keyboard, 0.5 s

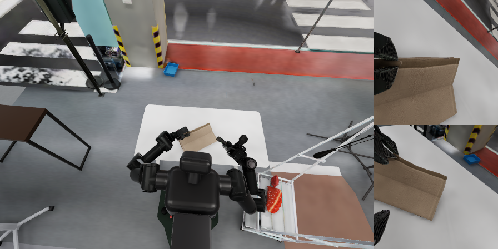R 270 1184 537, -30 72 62, 63 64 -44, 75. L 34 1318 691, 58 65 50, 42 29 -86, 9. Camera 1422, 1 86 51, 100 -1 0

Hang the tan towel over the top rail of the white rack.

R> x1 L> d3 r7 s6 i3 j2 x9
